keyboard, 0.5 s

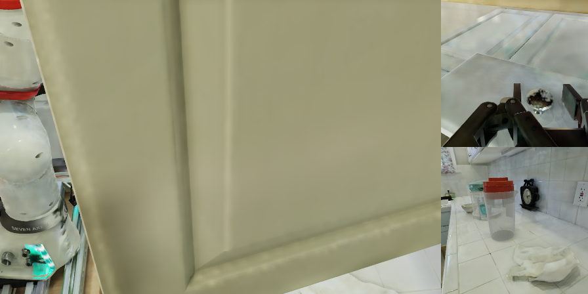R -190 961 783, 35 83 -42, -4 47 88, 50. Camera 829, 0 65 76, 100 0 0

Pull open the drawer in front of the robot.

> d5 r69 w41 x44
